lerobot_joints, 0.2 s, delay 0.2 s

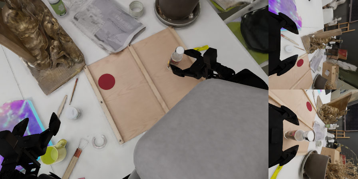R joints 34 -23 -12 -123 -17 24 19, 394 -285 111, 82 29 -50, 34 -94 0, 92. L joints 19 9 29 -153 -14 74 -56, 378 336 251, 79 -22 -58, -26 -97 2, 92. Camera 155 62 898, 23 -11 -97, -45 -89 0
{"right_j1.pos": 34.1, "right_j2.pos": -23.5, "right_j3.pos": -12.0, "right_j4.pos": -123.3, "right_j5.pos": -17.4, "right_j6.pos": 23.7, "right_j7.pos": 19.2, "right_grip.pos": 99, "left_j1.pos": 18.7, "left_j2.pos": 8.9, "left_j3.pos": 28.9, "left_j4.pos": -153.5, "left_j5.pos": -14.2, "left_j6.pos": 74.3, "left_j7.pos": -56.0, "left_grip.pos": 100}

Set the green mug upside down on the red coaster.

{"right_j1.pos": 35.0, "right_j2.pos": -23.6, "right_j3.pos": -13.1, "right_j4.pos": -125.8, "right_j5.pos": -18.0, "right_j6.pos": 25.5, "right_j7.pos": 19.1, "right_grip.pos": 100, "left_j1.pos": 18.7, "left_j2.pos": 8.9, "left_j3.pos": 28.9, "left_j4.pos": -153.5, "left_j5.pos": -14.2, "left_j6.pos": 74.3, "left_j7.pos": -56.0, "left_grip.pos": 100}
